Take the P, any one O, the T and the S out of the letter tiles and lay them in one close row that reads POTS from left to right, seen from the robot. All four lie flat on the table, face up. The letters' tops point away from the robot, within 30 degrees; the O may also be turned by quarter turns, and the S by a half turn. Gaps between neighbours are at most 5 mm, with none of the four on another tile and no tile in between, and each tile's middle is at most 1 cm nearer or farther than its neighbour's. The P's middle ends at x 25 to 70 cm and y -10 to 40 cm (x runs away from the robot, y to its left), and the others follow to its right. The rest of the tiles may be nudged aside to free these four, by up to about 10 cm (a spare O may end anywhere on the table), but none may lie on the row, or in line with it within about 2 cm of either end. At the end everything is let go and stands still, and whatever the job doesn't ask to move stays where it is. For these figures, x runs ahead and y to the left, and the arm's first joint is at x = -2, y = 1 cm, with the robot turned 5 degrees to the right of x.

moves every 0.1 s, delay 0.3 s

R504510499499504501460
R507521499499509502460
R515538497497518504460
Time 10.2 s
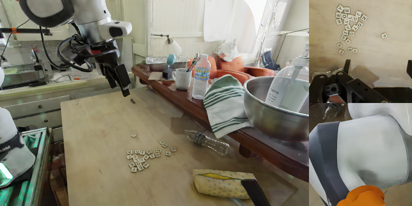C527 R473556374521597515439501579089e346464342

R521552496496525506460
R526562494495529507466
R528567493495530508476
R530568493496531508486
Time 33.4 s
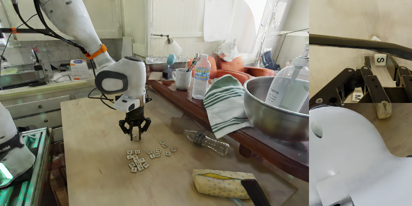C527 R481619392497600499598503521033e403469374

R505501501501497498500
R503501500501497498500
R502501499
hold
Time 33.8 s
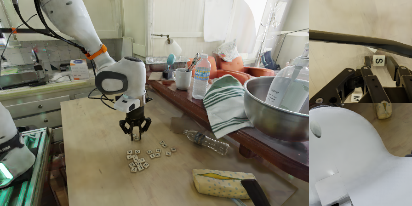C527 R481619392498600499598502522033e404469374

R499500498
R498500499
R498500500
R498500500
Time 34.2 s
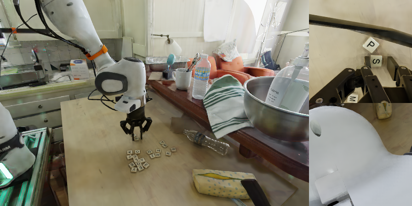C527 R483619392500600500597500524033e404469374

R498500500
R498500500
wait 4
R500499500500500500468
R500499500500500500468
R500499500500500500471
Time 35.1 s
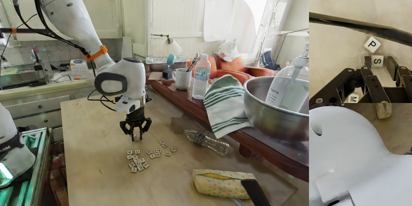C527 R482620392500600500597500524033e404469374

R500499500500500500482
R500499500500500500483
R500499500500500500483
R499492501500500500483
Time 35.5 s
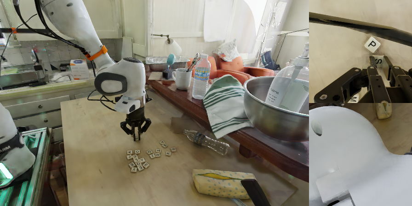C527 R482620392500600500597500524017e404469374

R499485501
R492480509500489500490
R484477516500477501490
R475481523499474502490
R470486527499476502490
R468492528498484502490
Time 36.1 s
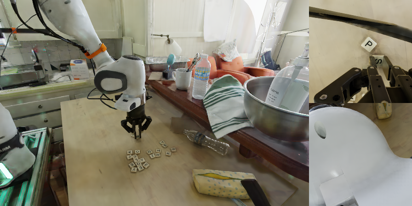C527 R482616394502600501595498531017e402468373

R468496528498490502490
R470502526498495502490
R473505525498498502490
R479510519
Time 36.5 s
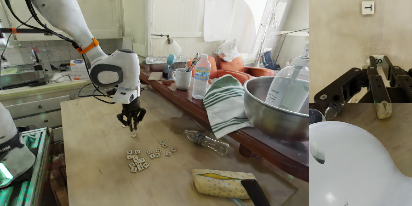C527 R475613404501600502587498549017e397466373

R485513514
R491514510
R495515507
R498514506
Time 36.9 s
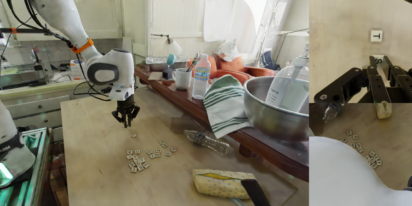C527 R468615411499600502585500552017e396465374

R499513505
R500510504
R500507504
R500506504
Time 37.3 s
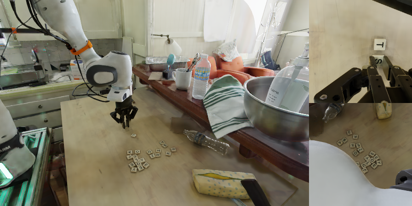C527 R466617412499600501585500552017e396466375

R501505504
R501504504
R502503502
R503502501
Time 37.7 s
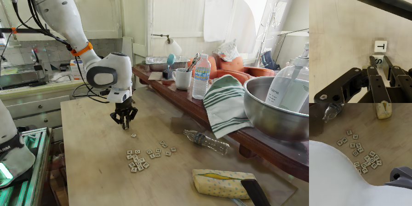C527 R466618412499600501586500551017e397467376

R504500499
R504500499
R503499498
hold
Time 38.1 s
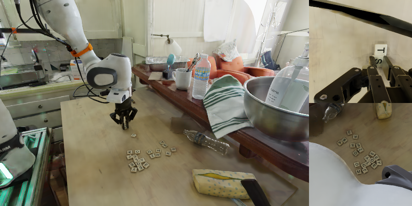C527 R466619413499600501586500550017e398467377

hold
hold
hold
hold
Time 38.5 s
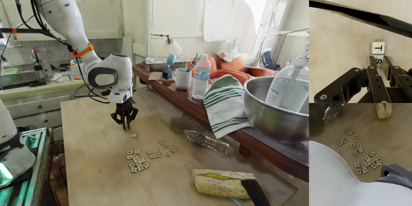C527 R467619413500600500586500550017e398467377

hold
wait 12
R499499500500500500515
R499499500500500500515
R500499500500500500515
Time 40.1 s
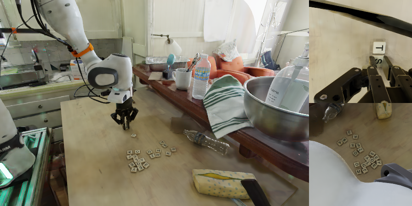C527 R467619413499600500586501551017e398467377

R500499500500500500506
R500492500
R500485500
R507478492
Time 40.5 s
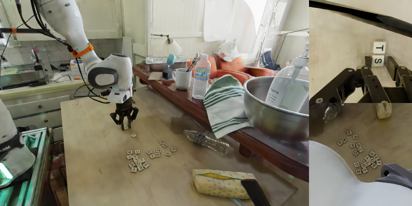C527 R467619413499600500586501551032e398467377

R513473483500499499500
R524475470501498499500
R531479459501496500500
R537486451501495500500
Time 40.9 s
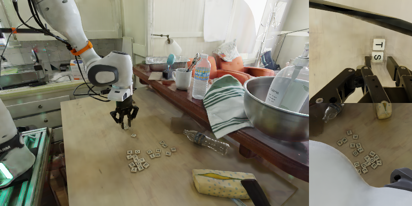C527 R468615411499600499586501551032e396466375

R541492447500494500500
R541498448500493500500
R542502450501493501500
R542509452501493501500
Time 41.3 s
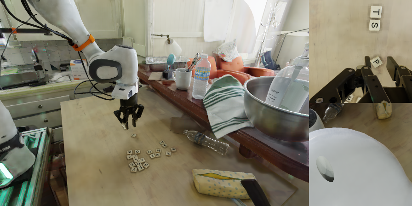C527 R477609398500600500585500553032e395465370

R543514453501493501500
R538520461501494501500
R533523468501494501500
R524526481501495501500
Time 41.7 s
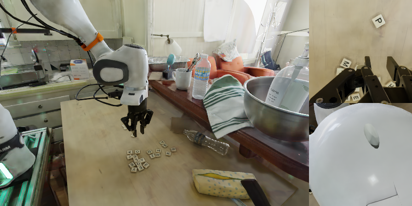C527 R486608384501600500583500556032e398466368

R517528490501495501500
R512526498501497500500
R510523501
R510519502
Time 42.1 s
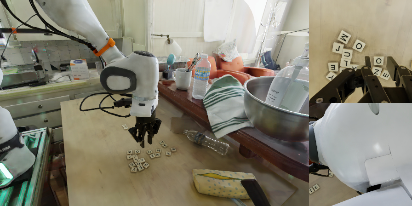C527 R494613373499600499580501560032e406469369

R510516502502498498500
R510512502502498498500
R509510501502498498500
R509508501502498497500
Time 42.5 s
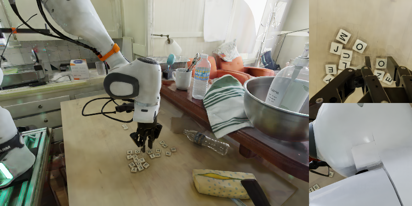C527 R494617373497600499580503561032e409471370

R509508501502499497500
R509508501502499497500
R508508501502499498500
R506508500
R505506500
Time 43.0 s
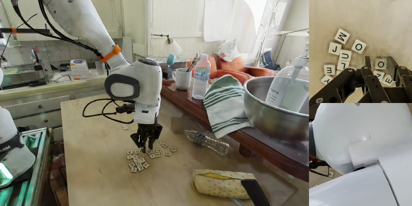C527 R495618373498600499579502561032e410472370

R504503501
R502500501
hold
R499498501
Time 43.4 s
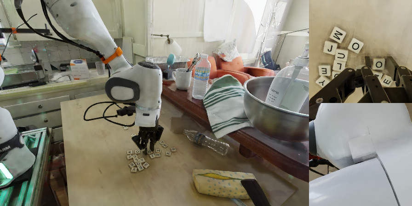C527 R496620373499600500579501562032e412473370

R499498500
R498498500
R498498500
R498499500
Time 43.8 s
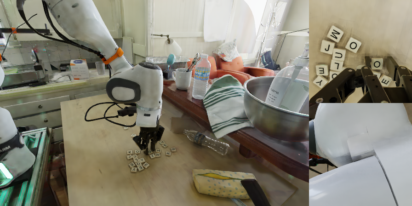C527 R497620373499600500579500562032e412473371

R498499500
R498499500
R498499500
R498499500
R498499500
R498499500
R498499500
R498499500
R498499500
R498499500500500500468
R498500500500500500468
R498500500500500500472
R499500500500500500482
R499500500500500500483
R500500500500500500483
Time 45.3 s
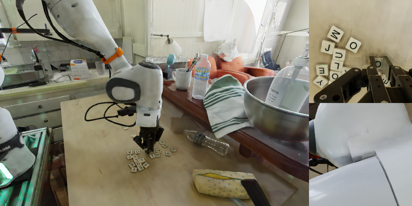C527 R496620373499600500579500562017e412473370

R500493500
R500486501
R493479510500508500490
R485475519499516500490
R472476535499514501490
R461479548499509501490
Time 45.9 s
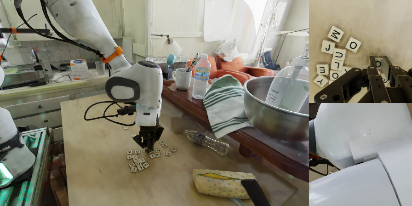C527 R497617374500600501579499561017e410472370

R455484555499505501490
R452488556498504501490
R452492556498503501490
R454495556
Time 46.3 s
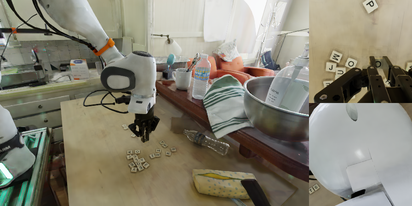C527 R489611387500600502585499553017e402468371

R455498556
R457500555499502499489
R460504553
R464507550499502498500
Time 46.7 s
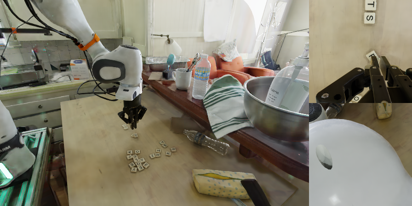C527 R474610405498600501585501552004e395465372

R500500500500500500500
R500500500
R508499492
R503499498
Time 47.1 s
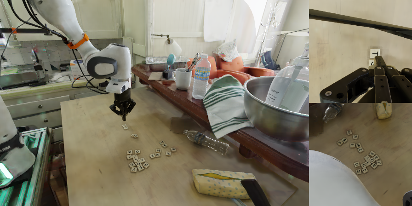C527 R462611420497600501585502553000e392464374

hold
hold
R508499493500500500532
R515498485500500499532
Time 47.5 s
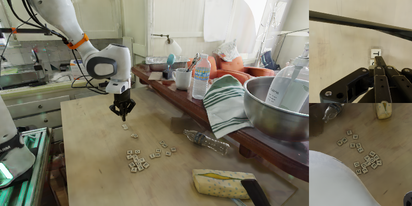C527 R464611417497600501586502552000e392464373

R525497473500500499529
R532495465500501499519
R537494461499501499509
R539493461
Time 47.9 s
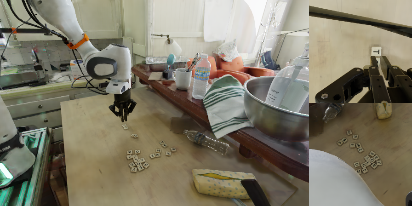C527 R465611415497600501586502552023e392464373

R535493466499500499500
R531495470
R525498477
R520501483498500500500
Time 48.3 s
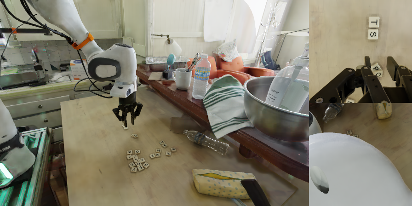C527 R474609403500600502587499550032e393464370

R515503490
R511504495
R510504497
R510504497
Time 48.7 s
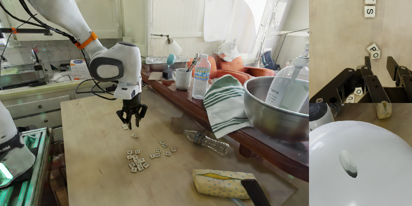C527 R479607397501600502587498550032e394464369

R510504497
R510504497
R509504497
R506503497
R503502497
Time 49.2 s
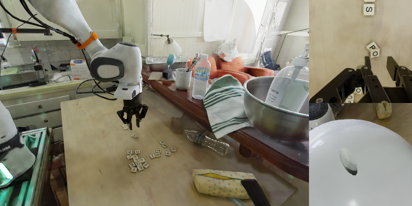C527 R480607397501600502587498550032e395464369

hold
hold
R499498500
R499498500
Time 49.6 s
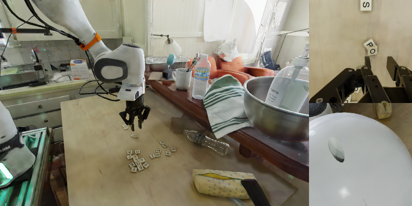C527 R482609396500600500587500550032e397465371

R499498501
R498498501
R498498501
R498498501
R498498501
R498498501
R498498500
R498499500
hold
R498501500
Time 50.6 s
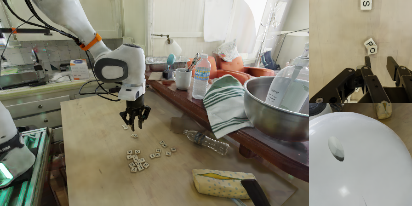C527 R482608396500600500586500550032e397465371

R498501500
R498501500
hold
hold
hold
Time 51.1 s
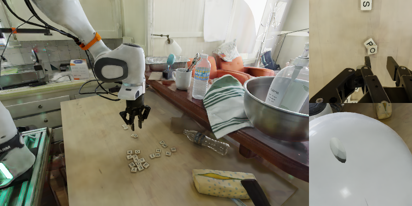C527 R482608396500600500586500550032e396465370

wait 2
R501504501503499505500
R501509502507498509500
R501513503512496516500
R505516504515494521500
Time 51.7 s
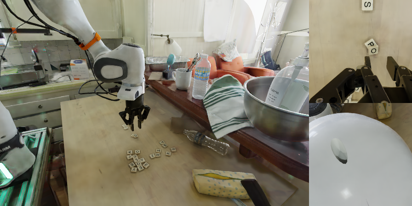C527 R481608396499600500587500550032e397465370

R508518505513493519500
R510521507511494515500
R509522509507496509500
R507522511505497506500
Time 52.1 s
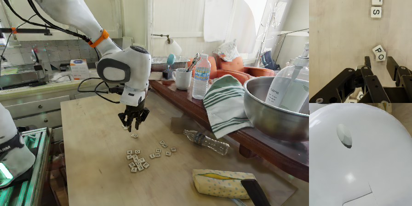C527 R478610396482598511584509554032e400467371

R506518510503498503500
R506514509503499502500
R507510507503500501500
R508507505
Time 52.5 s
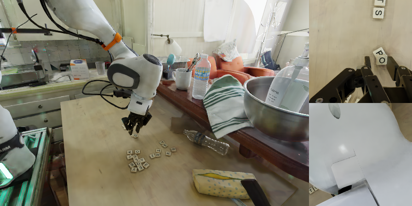C527 R478614396475596515581512557032e406470372

R508506504
R508506504
R508506504
R507506503
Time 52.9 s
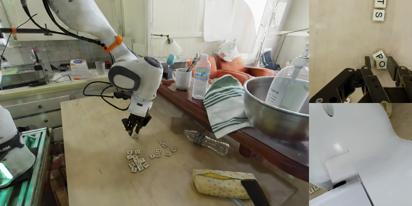C527 R477615397475596515581513557032e408471373

R505505502
R503504502
R501501501
hold
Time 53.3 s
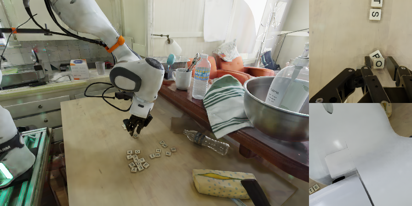C527 R479616398475595517581511557032e409472374

R499498500
R498498500
R498498500
R498498500
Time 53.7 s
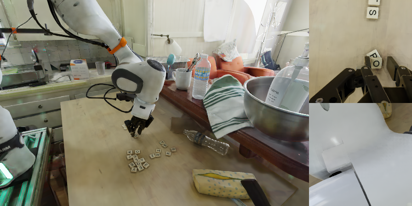C527 R480617398474595517581512557032e410473374

R498498500
R498498500
R499498500
R499498500
R499498500
R499498500
R499499499
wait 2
R498500499
R498500499
R498501499
R497502499
R497503499
R498504499
R499504500
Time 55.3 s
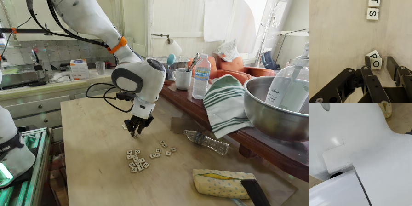C527 R480617398474595517581512557032e410472374

R500504500
R501503500
R501503501
R502503501
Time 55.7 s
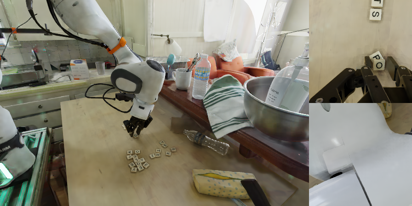C527 R478617398473595517581512557032e410472374

R502503501
R502503501
R503503501
R502503501
R502502501
R501502500
R501502500
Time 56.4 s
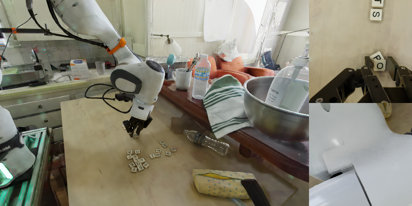C527 R478618398474595517581512557032e410472374

hold
hold
R501502500
R501502501
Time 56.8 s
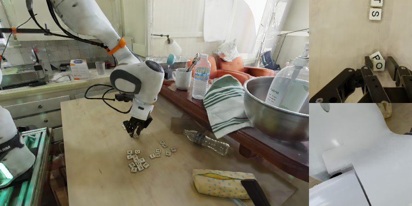C527 R478618398475595517581511557032e410473374

R501502501
hold
R501501501500500500468
R501500500500500500468
R501500500500500500472
R501499500500499500482
R501499500500499500483
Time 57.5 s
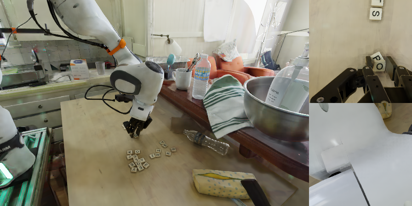C527 R478619398474595517581511557018e410473374

R501499500500500500483
R501499500500500500483
hold
hold
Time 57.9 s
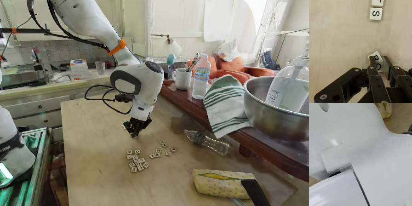C527 R478619398474595517581511558017e410473374

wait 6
R499493500
R499487501
R492481511496502495490
R484477520492504490490
R474478530485507482490
R465482535482508476490
R466486527486507480490
